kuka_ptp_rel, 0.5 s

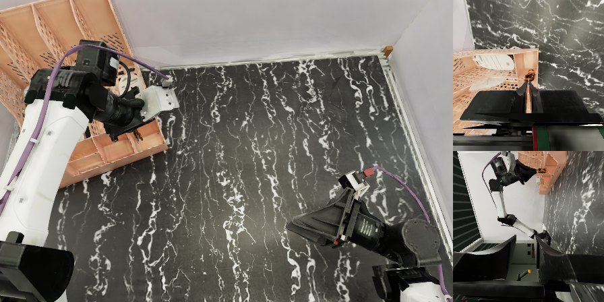R joints 1 72 10 61 -58 91, 236 -138 187, 51 86 -2, -3 0 -100, 42. L joints -12 129 127 -71 12 62, 480 195 155, 26 -27 -93, -94 -27 -19, 1. Camera 156 4 750, 38 -3 -92, -8 -100 0

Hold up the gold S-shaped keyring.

R: PTP_REL {A1 -1.01, A2 -2.08, A3 -0.99, A4 -0.79, A5 0.60, A6 0.18}
R: GRIP(42.2)
L: PTP_REL {A1 -0.99, A2 5.06, A3 8.78, A4 -4.51, A5 -3.91, A6 -0.75}
L: GRIP(0.0)
